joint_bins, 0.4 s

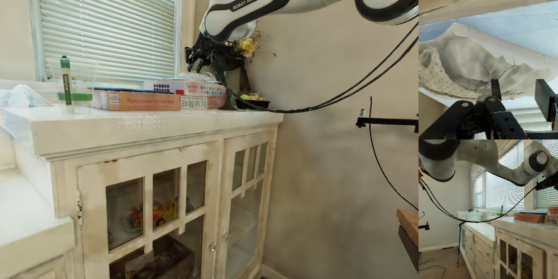R joints -10 49 -15 -51 -4 144 21, 880 -326 162, 60 -40 -70, 56 83 0, 38. Camera 396 509 63, 42 -89 -20, -90 -44 6

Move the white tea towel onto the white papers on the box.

135 105 124 97 123 136 133 113
